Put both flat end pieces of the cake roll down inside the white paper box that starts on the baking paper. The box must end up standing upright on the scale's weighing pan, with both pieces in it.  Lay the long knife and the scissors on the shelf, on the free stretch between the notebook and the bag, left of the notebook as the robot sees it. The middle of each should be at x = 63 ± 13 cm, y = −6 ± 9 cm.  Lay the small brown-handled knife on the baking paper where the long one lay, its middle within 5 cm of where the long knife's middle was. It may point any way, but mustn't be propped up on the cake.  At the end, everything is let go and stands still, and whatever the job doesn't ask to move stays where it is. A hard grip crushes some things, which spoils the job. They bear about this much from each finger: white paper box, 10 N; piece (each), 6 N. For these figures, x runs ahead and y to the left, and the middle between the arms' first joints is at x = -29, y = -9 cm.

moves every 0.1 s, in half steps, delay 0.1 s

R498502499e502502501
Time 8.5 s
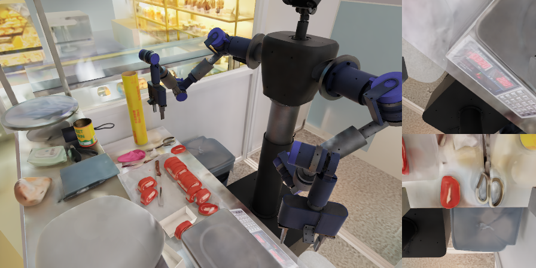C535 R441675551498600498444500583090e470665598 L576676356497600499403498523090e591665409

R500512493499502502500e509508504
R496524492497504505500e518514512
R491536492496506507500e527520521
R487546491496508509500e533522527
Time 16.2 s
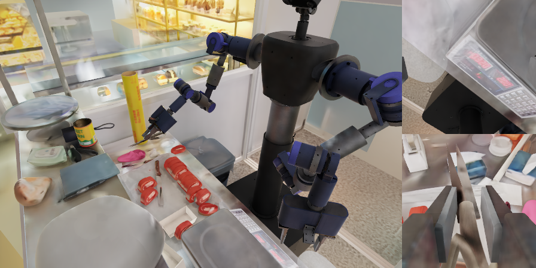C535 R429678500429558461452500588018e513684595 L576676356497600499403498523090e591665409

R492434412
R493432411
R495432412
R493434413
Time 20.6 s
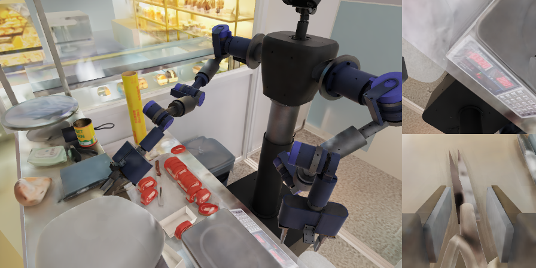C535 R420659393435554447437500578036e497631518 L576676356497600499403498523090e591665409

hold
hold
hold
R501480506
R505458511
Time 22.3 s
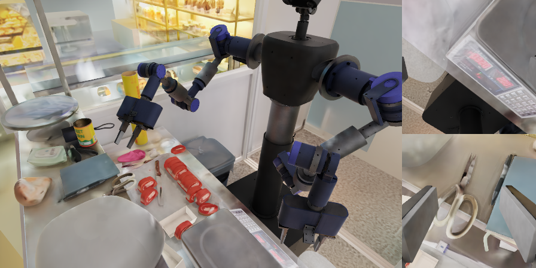C535 R433631422464558427410498544046e489648534 L576676356497600499403498523090e591665409

hold
R499506502e501502503
R499520509503496499500e504508505
R498540521507490497500e509514508
R497560529508488496500e512522515
R496576538509486494500e515528520
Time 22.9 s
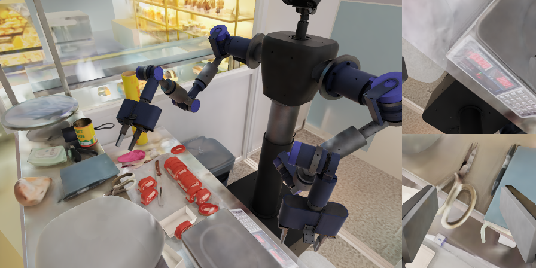C535 R432638425468561428408497539046e490651536 L576676356497600499403498523090e591665409

R496590548512482493500e520532523
R500600558510480492500e523534527
R503608567510478492500e526538532
R506614577508478491500e529540536
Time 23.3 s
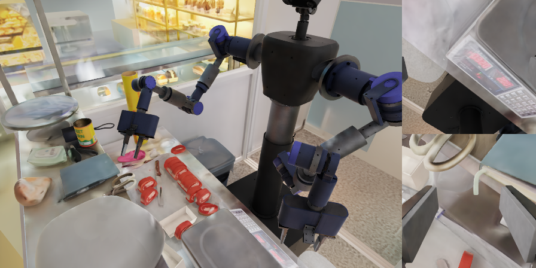C535 R431658437481568429403498524046e494658542 L576676356497600499403498523090e591665409

R509614583506478492500e529540539
R510616592503476492500e531540543
R513612596500476493500e531538543
R515608599499478494500e532536546
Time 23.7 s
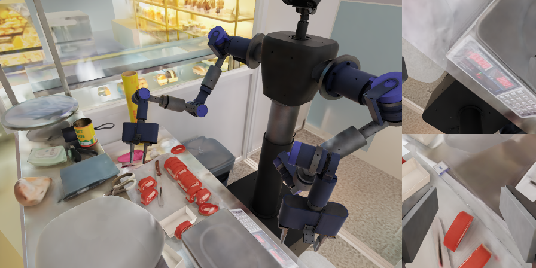C535 R433685459499571430400502503046e501667552 L576676356497600499403498523090e591665409

R518602602498480496500e532534546
R521594601495482497500e533532547
R522584599494484498500e533528544
R521574594493488500500e530524542
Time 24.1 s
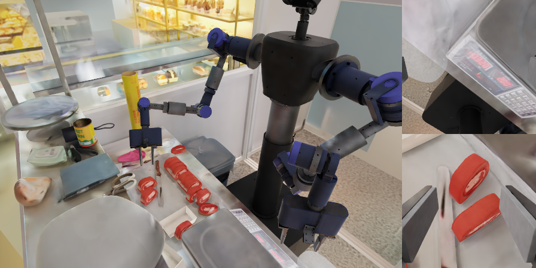C535 R437705480511569428401503487046e508674561 L576676356497600499403498523090e591665409

R519564586493490500500e527520538
R517554574494490501500e522516532
R515542561496494502500e518512527
R510528546496496502500e515510520
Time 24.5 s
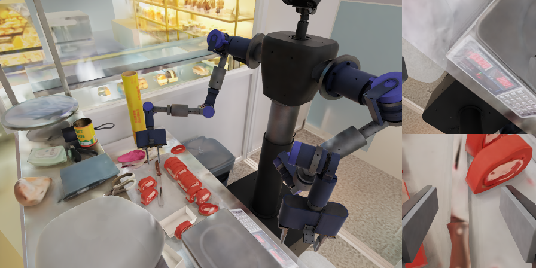C535 R440716495515566426402500480046e512677568 L576676356497600499403498523090e591665409

R508516527e508506513
R503506509e504502505
hold
hold
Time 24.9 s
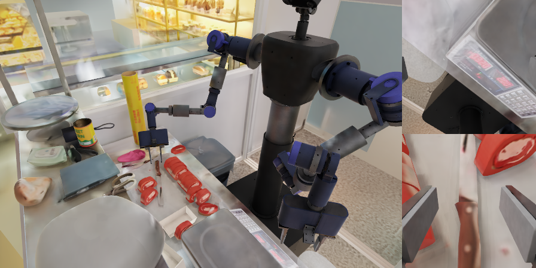C535 R441719500516565426402500479046e514679570 L576676356497600499403498523090e591665409

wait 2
R499510504500500500495
R498520511500500500495
R497526512
R498526511
R497518508
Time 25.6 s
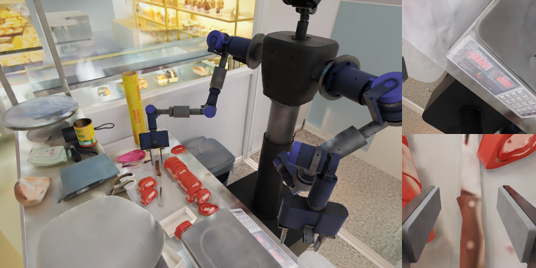C535 R442724501517564425402500478042e515679571 L576676356497600499403498523090e591665409

R496518509
R497522512
R498520511
R499520509
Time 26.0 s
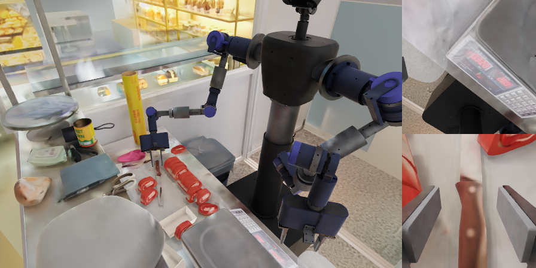C535 R442727503517564425402500478042e514679573 L576676356497600499403498523090e591665409

R498524511
R497516508
R498512506
R497516508
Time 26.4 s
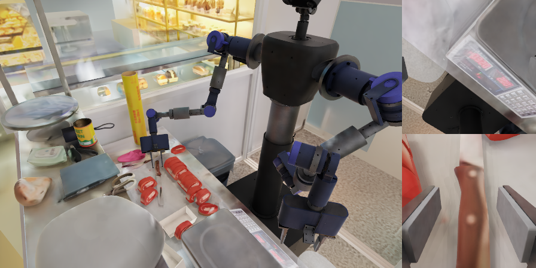C535 R441732505517564425402500478042e514680574 L576676356497600499403498523090e591665409

R497516508
R498512506
R499506504500498500460
R499502502500500500460
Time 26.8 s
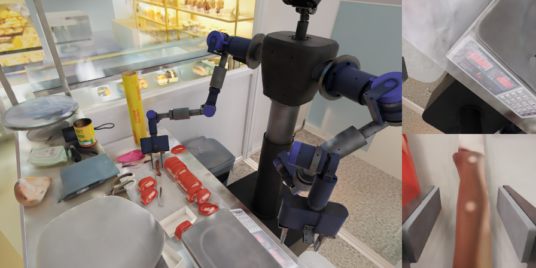C535 R441734506517564425402500478036e514680575 L576676356497600499403498523090e591665409

R500500500500500500471
R500500500500500500471
R500500500500500500471
R506496502
R512494503
R511470502
